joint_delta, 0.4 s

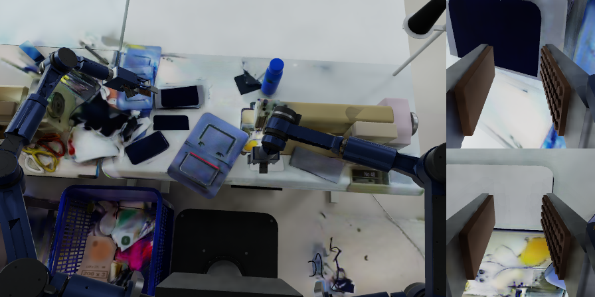R joints 2 71 -75 93 74 -112, 402 -101 63, 8 0 -100, -5 100 -1, 31. L joints 17 52 -32 33 -68 1, 643 314 86, 10 -57 -82, -13 81 -57, 29. Camera 144 20 1174, 26 1 -97, 5 -100 0

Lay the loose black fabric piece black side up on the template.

R489549572513501470501 L500500500500500500501
